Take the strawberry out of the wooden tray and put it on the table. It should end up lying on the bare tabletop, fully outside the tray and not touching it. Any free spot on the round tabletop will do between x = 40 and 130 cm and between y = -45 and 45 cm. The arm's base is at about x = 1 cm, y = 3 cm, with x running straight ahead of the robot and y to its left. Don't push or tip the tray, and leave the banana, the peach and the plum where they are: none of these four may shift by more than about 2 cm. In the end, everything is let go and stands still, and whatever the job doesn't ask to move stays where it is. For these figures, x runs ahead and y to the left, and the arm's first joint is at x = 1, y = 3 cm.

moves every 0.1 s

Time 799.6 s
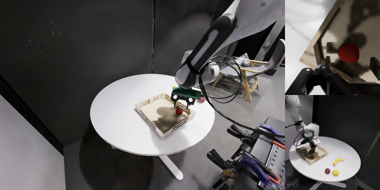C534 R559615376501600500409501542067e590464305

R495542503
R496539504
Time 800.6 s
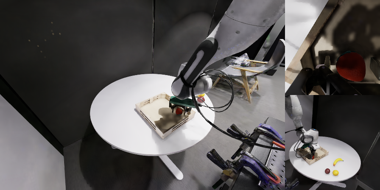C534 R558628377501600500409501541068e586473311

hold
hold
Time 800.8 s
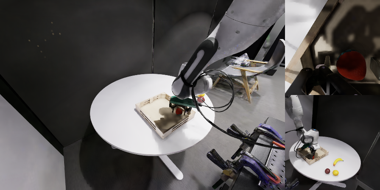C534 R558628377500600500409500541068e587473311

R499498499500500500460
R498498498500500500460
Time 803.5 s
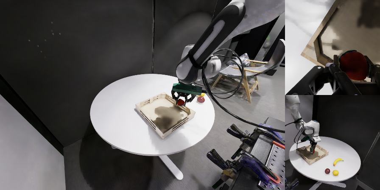C534 R558607377501600500409501541042e592459302

R498499501
hold
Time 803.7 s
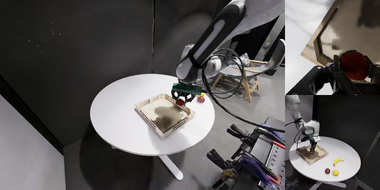C534 R558607377501600500409501541042e593459302

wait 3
R510500503
R520499505
R534498507
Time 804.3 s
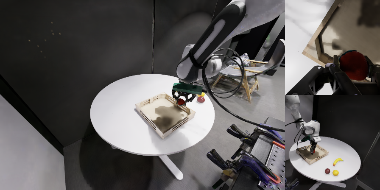C534 R560607378501600500409501541042e593459303

R545497508
R551496509
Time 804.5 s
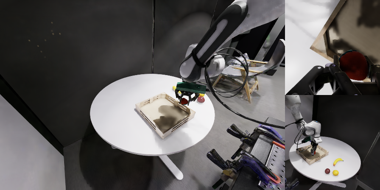C534 R566607379502600499409502542042e595458304

R552495509
R545495508
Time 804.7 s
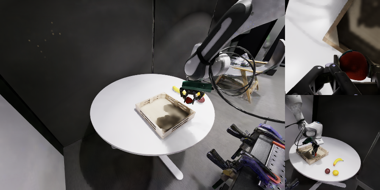C534 R574607380502600498410503542042e598457305

R543499508501498502490
R543502508502498502490
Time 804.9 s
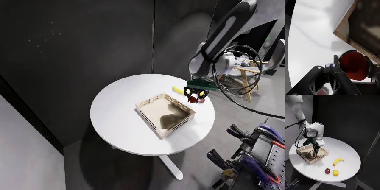C534 R580606381502600498410503542042e600456306

R542505508502498502490
R542514508503498502490
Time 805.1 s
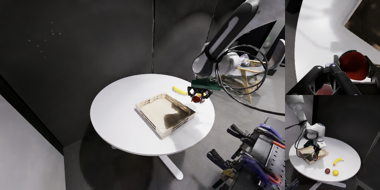C534 R587607382502600498409503542042e603456307

R539521508503499503490
R531523507502499503490
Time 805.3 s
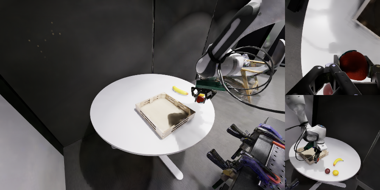C534 R593609383502600498409503542042e605456309

R524533507502499503490
R518541508503499502490
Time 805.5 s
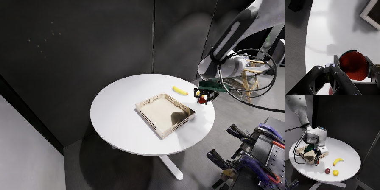C534 R597612383501600497409502542042e606457312

R511546507503499502490
R507547507503499501490
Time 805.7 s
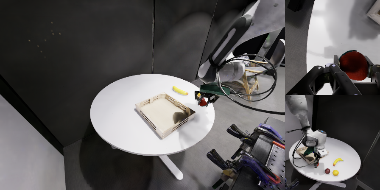C534 R599617383501600497409502542042e606460315

R502542508
R500536510503499501490
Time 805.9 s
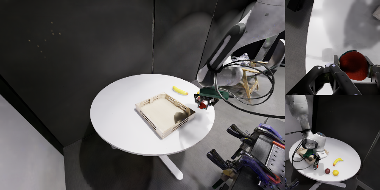C534 R600622382501600497409502542042e605464318

R499527511503499502490
R500521511503499502490
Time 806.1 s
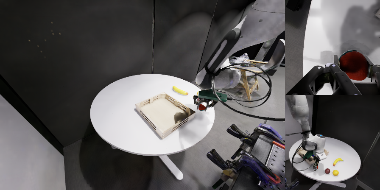C534 R599625382501600497409502542042e604466320

R500514511503499502490
R501511510503500502490
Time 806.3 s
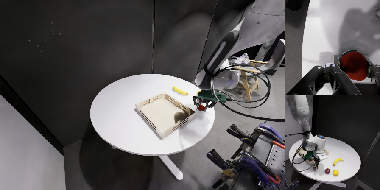C534 R599626383501600497409502542042e604467320

R500509509503500502490
R501508508
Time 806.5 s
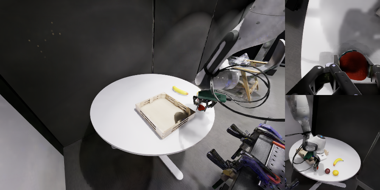C534 R599626383501600497409502542042e604467321

R501508508
R501508508
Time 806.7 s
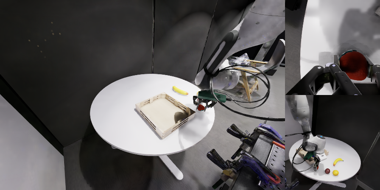C534 R599627383500600498409501542042e605467321

R501508506
R501506504
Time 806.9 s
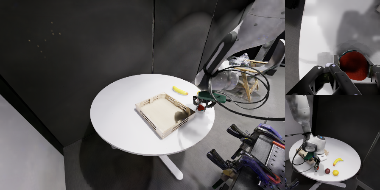C534 R599628384499600499409500542042e605468322

R500504502500499500528
R500501501500499500528
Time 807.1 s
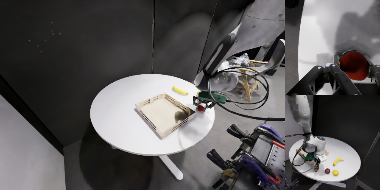C534 R600629385499600500409500542045e605469323

R499499501500500500528
R499498500500500500521
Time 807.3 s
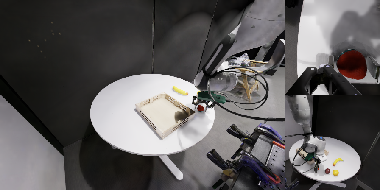C534 R599629385499600500409500541063e605469323

R500498499500500500512
R500499498
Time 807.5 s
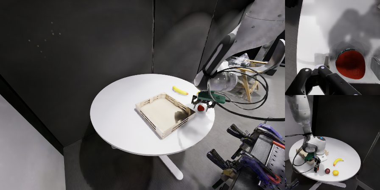C534 R599629385499600500409499541070e605469323

R500499498
R500499498
R500499498
R500499498
R500499498
R501499498
R501499498
R501490499
R501482499
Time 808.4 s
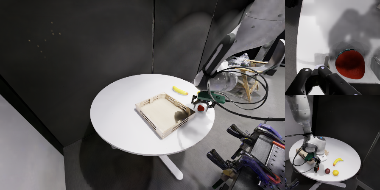C534 R599629385499600500409499541070e605469322

R501470498
R502459497
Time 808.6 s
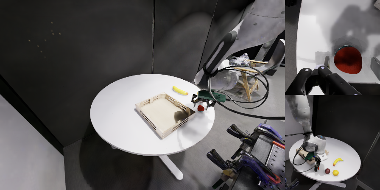C534 R599626386499600501409498541070e605467321

R502448494
R502441492
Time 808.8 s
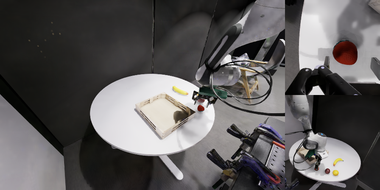C534 R599619387499600502409498541070e606463318

R502442491
R502446490497501499500
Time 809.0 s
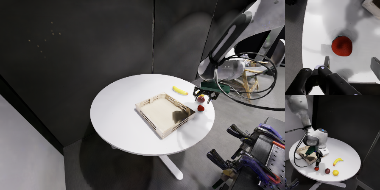C534 R599611388498600502409497540070e607458313

R503463489497501498500
R504478489497501498500
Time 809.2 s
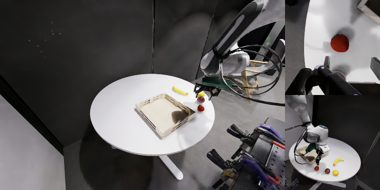C534 R598605387497600502409497540070e609454310

R505490489498501498500
R506497491498501497500
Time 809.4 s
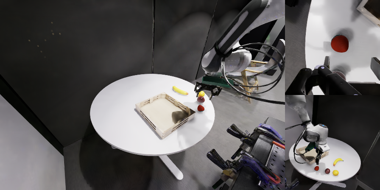C534 R598604386497600501409497541070e609453309

R505498493498501497500
R504497495498501497500
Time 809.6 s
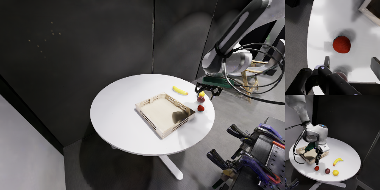C534 R599604386499600501409498541070e609453308

R502497496
R501497498
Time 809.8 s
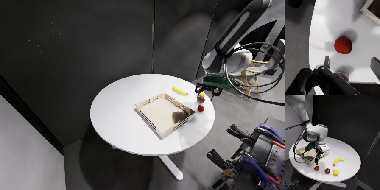C534 R599604385500600500409500541070e609453308

R501497499
R501498500
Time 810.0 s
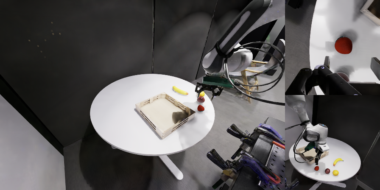C534 R599604385500600500409500541070e609453308

hold
hold
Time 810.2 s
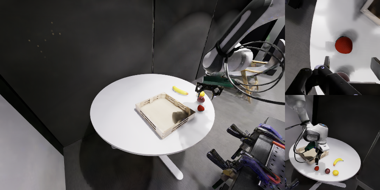C534 R600603385500600499409500542070e609452308

hold
hold
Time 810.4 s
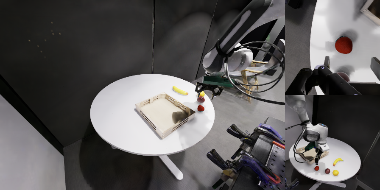C534 R600603385500600499409500542070e609452308

hold
hold
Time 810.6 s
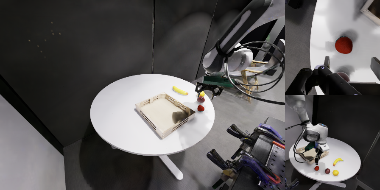C534 R600603385500600499409500542070e609452308

hold
hold
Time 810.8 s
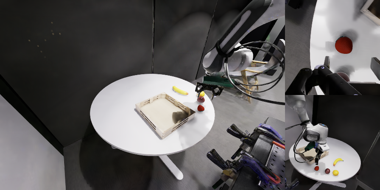C534 R600603385500600499409500542070e609452308

hold
hold
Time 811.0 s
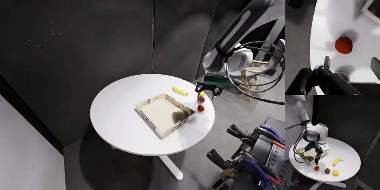C534 R600603385500600499409500542070e609452308

hold
hold
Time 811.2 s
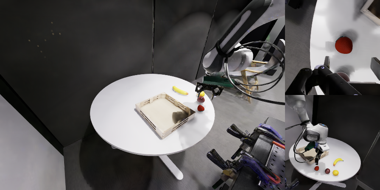C534 R600603385500600499409500542070e609452308

done
